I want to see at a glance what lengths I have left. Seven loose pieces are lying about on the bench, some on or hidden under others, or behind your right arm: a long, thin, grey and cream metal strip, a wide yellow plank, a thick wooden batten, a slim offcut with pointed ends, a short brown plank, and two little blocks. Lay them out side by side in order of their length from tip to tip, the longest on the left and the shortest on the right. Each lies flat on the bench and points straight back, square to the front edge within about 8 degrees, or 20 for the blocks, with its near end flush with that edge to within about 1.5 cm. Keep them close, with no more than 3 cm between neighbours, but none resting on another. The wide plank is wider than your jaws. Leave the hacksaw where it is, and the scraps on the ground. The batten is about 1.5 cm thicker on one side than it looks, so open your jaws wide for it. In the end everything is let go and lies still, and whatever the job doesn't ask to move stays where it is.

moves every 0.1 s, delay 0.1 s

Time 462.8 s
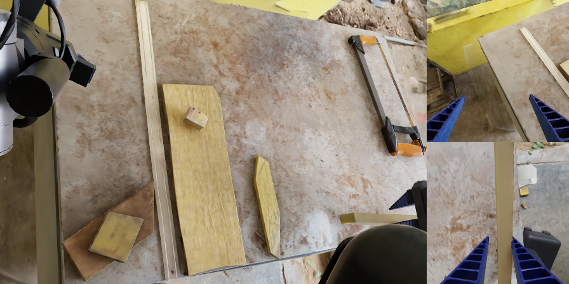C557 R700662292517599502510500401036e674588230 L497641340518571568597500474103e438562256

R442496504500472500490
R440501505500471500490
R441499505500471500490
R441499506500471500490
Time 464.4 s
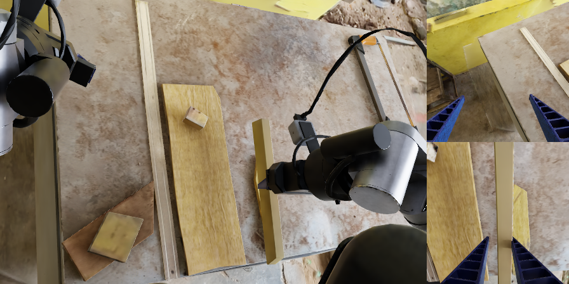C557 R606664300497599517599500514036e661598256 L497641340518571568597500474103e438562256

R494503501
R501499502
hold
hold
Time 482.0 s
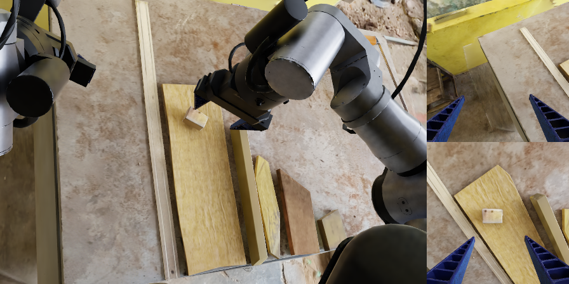C557 R573656332505599516594501466080e621585282 L497641340518571568597500474103e438562256

R501523506
R499508500
hold
hold
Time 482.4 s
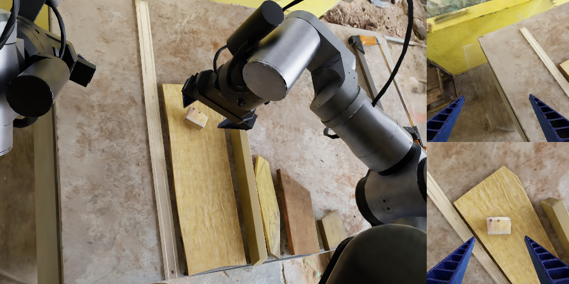C557 R573663333506599516593500464080e617589283 L497641340518571568597500474103e438562256

R499512502500499500500
R499524504500497500500
R501528502
R502523502
R501513501500500500460
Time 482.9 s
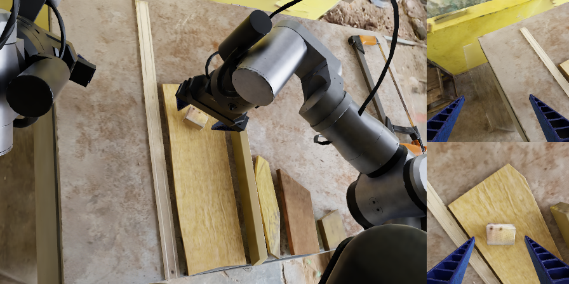C557 R573671335505598517594501467080e617592283 L497641340518571568597500474103e438562256

R500506500500500500460
R500502500500500500460
R500501500500500500460
R500501500500500500460
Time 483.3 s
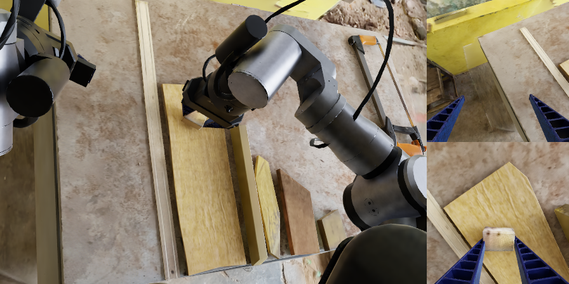C557 R573673335505598517594501467045e616593283 L497641340518571568597500474103e438562256

R500501500500500500460
R502485499500501500460
R503469498
R522464491500506500490
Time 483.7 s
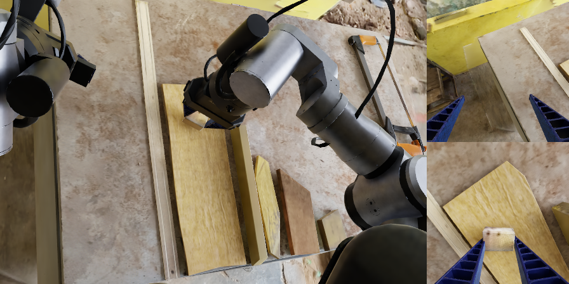C557 R574668334505599516594500466045e620591282 L497641340518571568597500474103e438562256

R539470481500511500490
R554484474500513499490
R554495471500513500490
R556500469500514500490
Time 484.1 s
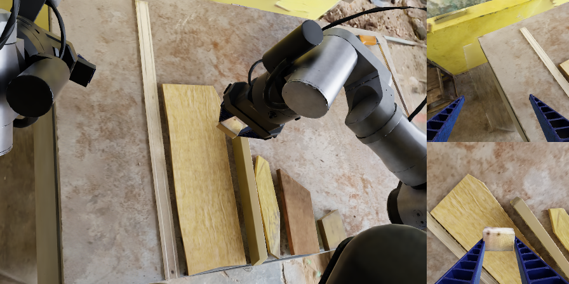C557 R590660327508598515587501451045e634586277 L497641340518571568597500474103e438562256

R556500470500515500490
R555499470500515500490
R556499470500515500490
R556499471500514500490
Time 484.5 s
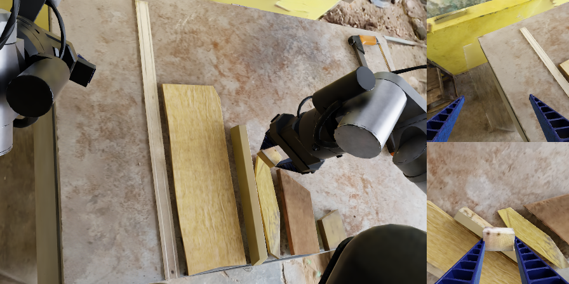C557 R617660313512598513572500430044e656584262 L497641340518571568597500474103e438562256

R556500471500515500490
R556500470500515500490e530496455
R556499470500515500490e525494454
R557499471500515500490
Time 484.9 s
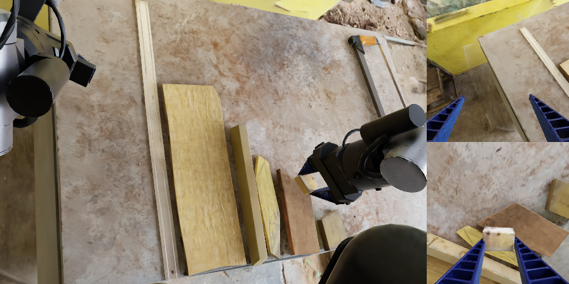C557 R640660301514598510555500416044e668580244 L497641340518571568597500474103e438562256

R556499471500516500490
R557499470500516500490
R557499471500515500490
R558504471500516500490
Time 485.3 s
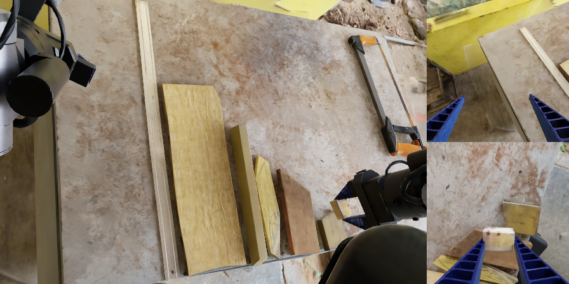C557 R663660289516599507536501407044e673574227 L497641340518571568597500474103e438562256

R557508471499516500490
R541520478499512499490
R525529487500507499490
R509520493
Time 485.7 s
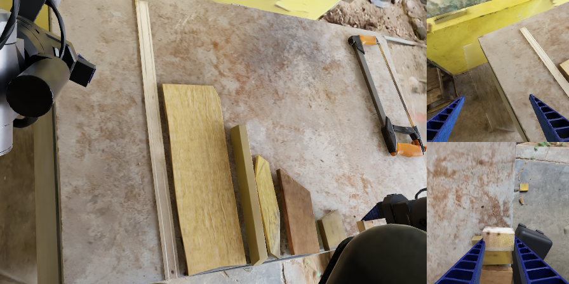C557 R680667281517598504519501402044e673571219 L497641340518571568597500474103e438562256

R504506497
hold
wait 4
R498511501
R497522501
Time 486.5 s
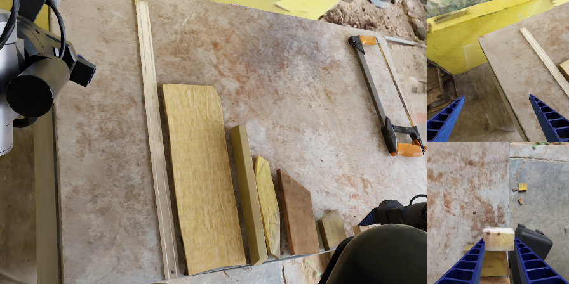C557 R681670281517598505519501402044e674573219 L497641340518571568597500474103e438562256

R498522497
R500514497
R501507499500501500514
R500503499499501500514
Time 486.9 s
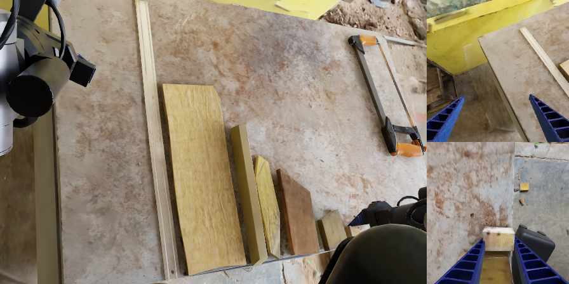C557 R680676280517598504519501402045e674575221 L497641340518571568597500474103e438562256

R500502498499500500512
R500501498
hold
hold
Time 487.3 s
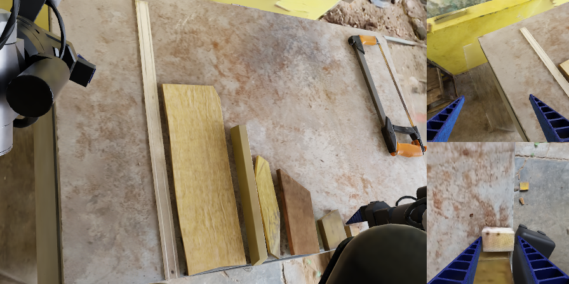C557 R680677280517599504519500402057e674574221 L497641340518571568597500474103e438562256

hold
R501484499
R501469499
R498450507501500500511
R493441510501500500511
R489443519501500500527
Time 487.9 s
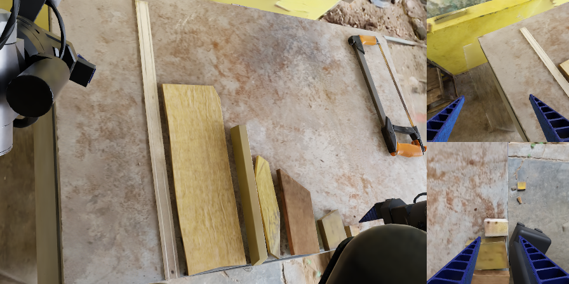C557 R679659281517599503518500402066e673571220 L497641340518571568597500474103e438562256

R485451522501499500522
R486465521501499500525
R489475517501500500514
R494488509500500500508
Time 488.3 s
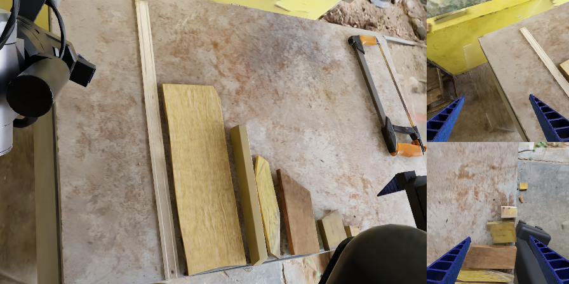C557 R674644288517599503519499402099e673570223 L497641340518571568597500474103e438562256

R498495504
hold
hold
hold
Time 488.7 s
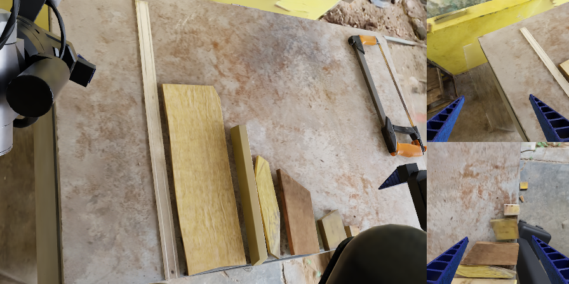C557 R674643289517598503519500402100e672570224 L497641340518571568597500474103e438562256

hold
hold
hold
hold
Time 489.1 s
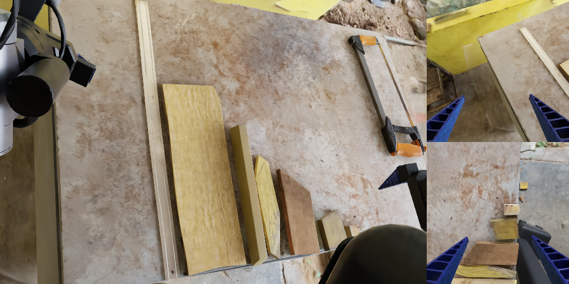C557 R674643289517598503519500402100e672570224 L497641340518571568597500474103e438562256

hold
hold
hold
hold
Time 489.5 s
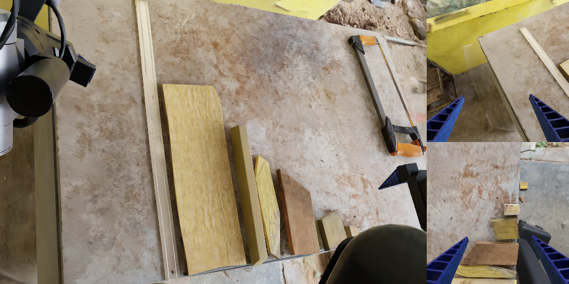C557 R674643289517598503519500402100e672570224 L497641340518571568597500474103e438562256

hold
hold
hold
hold
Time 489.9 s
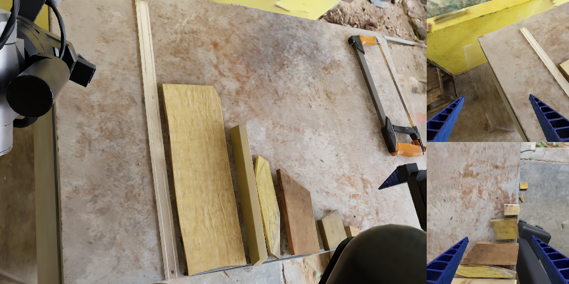C557 R674643289517598503519500402100e672570224 L497641340518571568597500474103e438562256

done
